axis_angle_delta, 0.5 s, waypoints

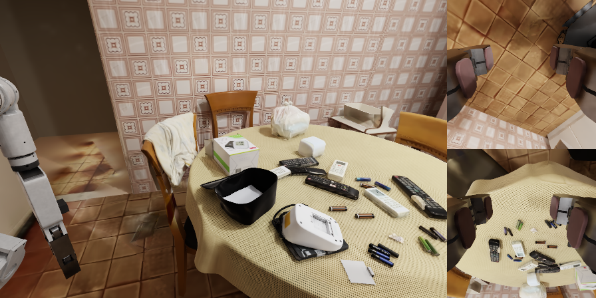R 256 -513 135, 30 -1 -95, 0 100 -1, 101. L 440 433 -68, -8 -3 -100, -67 -74 7, 102. Base. Head 0 26. Camera 49 -2 463, 90 0 -44, 0 -100 0

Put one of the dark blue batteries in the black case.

right position: 0.0 0.0 0.0; rotation: -0.21 0.97 0.07 0.1
left position: 0.0 0.0 0.0
base: 2.4 0.1 2.8
